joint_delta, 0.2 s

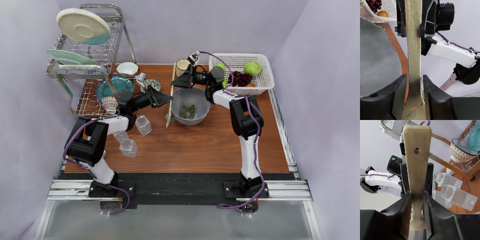R joints 20 128 87 63 -67 85, 423 27 261, 4 99 15, 44 12 -89, 18. L joints -17 97 44 59 46 -68, 358 45 233, 46 -89 7, -42 -15 90, 23. Camera -160 5 965, 48 -1 -88, 0 -100 1

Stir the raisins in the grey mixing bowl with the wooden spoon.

R499495499498499498482 L498500500508501502477
